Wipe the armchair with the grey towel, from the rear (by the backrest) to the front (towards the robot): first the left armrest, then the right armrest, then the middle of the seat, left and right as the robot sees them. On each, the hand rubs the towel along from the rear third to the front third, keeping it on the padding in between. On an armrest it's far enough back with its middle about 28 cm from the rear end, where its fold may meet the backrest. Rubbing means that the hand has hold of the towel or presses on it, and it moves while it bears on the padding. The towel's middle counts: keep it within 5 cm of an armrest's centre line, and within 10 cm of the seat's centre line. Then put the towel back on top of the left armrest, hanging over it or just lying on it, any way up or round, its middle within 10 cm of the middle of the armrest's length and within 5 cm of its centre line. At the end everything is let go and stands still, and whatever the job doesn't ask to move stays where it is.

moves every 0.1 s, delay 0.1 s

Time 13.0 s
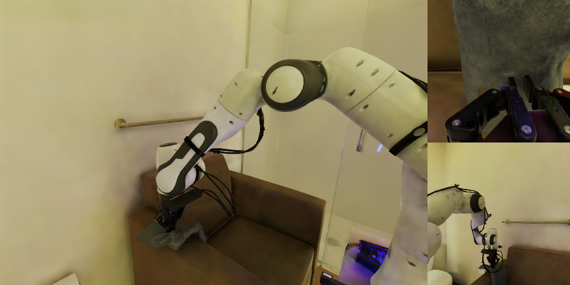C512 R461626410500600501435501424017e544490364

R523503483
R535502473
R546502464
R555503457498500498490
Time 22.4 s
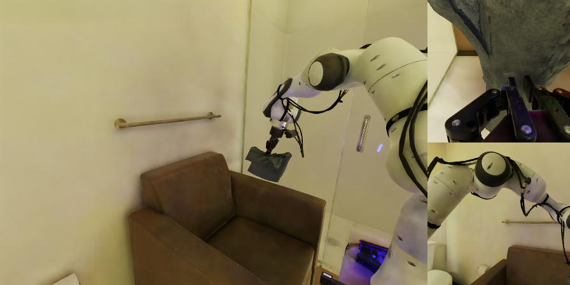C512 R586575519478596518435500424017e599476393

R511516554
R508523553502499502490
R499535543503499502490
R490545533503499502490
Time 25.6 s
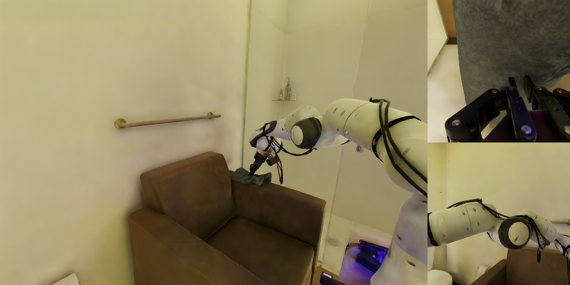C512 R567617538470593523435498424017e596523409

R502523494499499495490
R502521494499499496490
R502519494499500496490
R503517495499500496490
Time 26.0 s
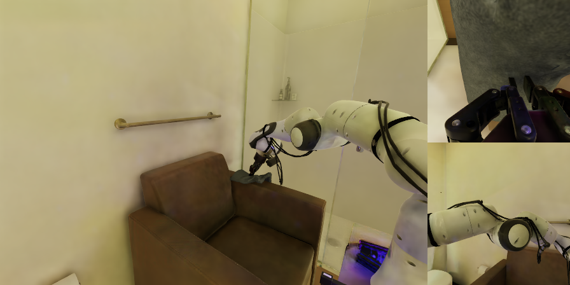C512 R567619537471593523435498424017e596524409

R503512497500500497490
R503506500
R503504500
R503504500
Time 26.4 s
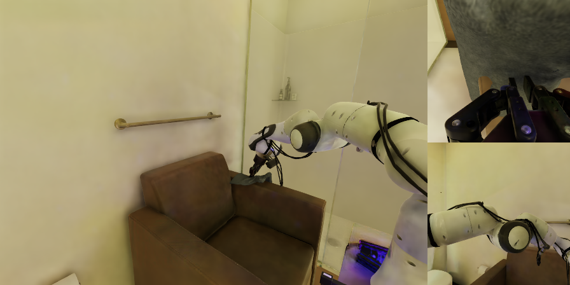C512 R567621536472593522436499423017e596525409

R503504500
R503504500
R503504500
R503504500
R503504500
R503504500
R503504500
R503504500
R514504490499501497490
R526503481499501496490
R533503475498501496490
R544503466496500495490
R551504457494500495490
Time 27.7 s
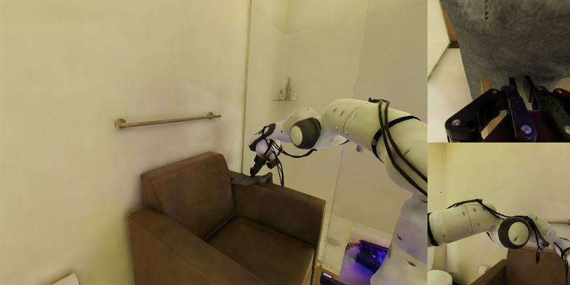C512 R569621536474594524435501424017e596521409

R555505451493500494490
R556505447493500494490
R556505443492499494490
R554506442492499494490
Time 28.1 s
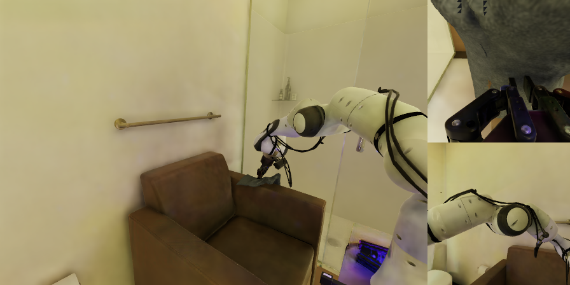C512 R580621530478595521435502424017e597511408

R554506440492499494490
R553506440493499494490
R552506440493499494490
R551506440493499494490
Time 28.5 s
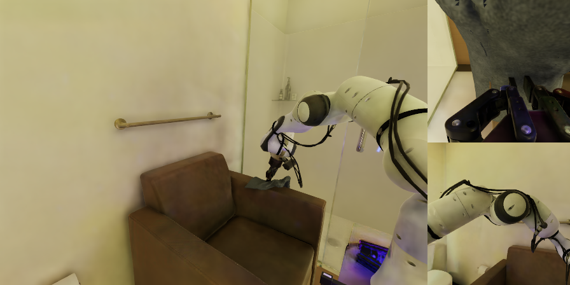C512 R592621520483597517434501424017e599501406

R551506439493498494490
R551506440493498494490
R551507439493498494490
R551507439493499494490
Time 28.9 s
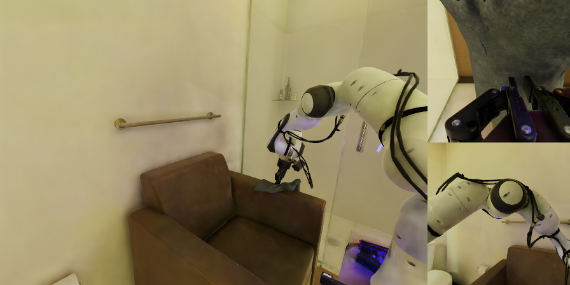C512 R604622511487598513435501424017e601494404

R546507442494499495490
R540502447495498496490
R534497452496498497490
R524475459496498498490
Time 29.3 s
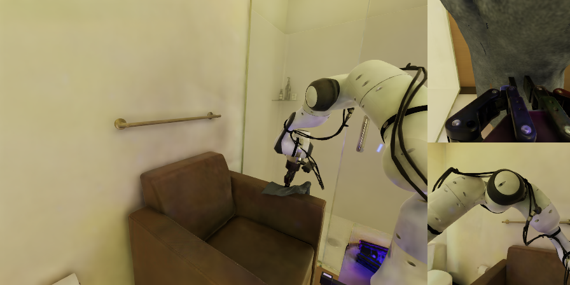C512 R615622502491599510435502424017e603488402

R514453466497499499490
R503432473
R492414478
R486425482
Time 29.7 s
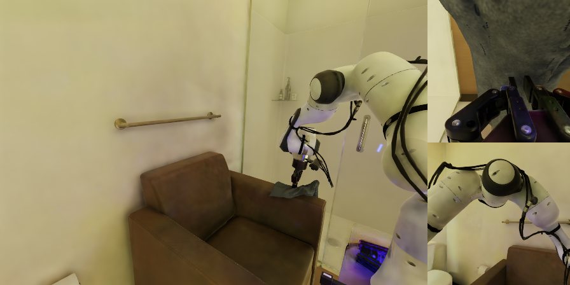C512 R621615496494600507436502424017e604482398

R478424479500500504490
R473426476501501504490
R469430474501501505490
R466433473502501505490
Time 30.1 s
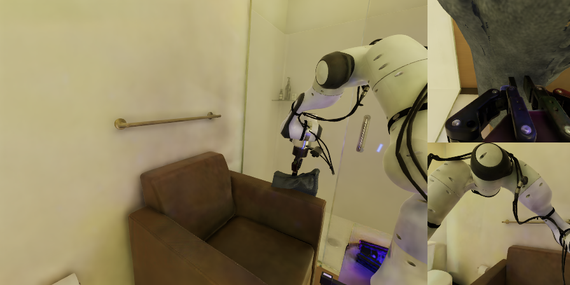C512 R618598495493599508436501423017e603471391

R461443472502501505490
R457453471501501504490
R452470472500500503490
R449483474
